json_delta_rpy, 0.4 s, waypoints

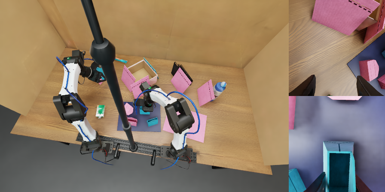R 267 -37 54, -6 17 -98, 100 6 -5, 30. L 390 251 219, 27 -50 -82, -52 -79 31, 47. Camera -126 -47 1003, 46 2 -89, 8 -100 1

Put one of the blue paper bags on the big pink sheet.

{"right": {"position": {"x": 10.6, "y": 6.8, "z": 46.0}, "rotation": {"roll": 2.3, "pitch": -3.2, "yaw": -0.1}, "grip": 0.20}, "left": {"grip": 0.48}}
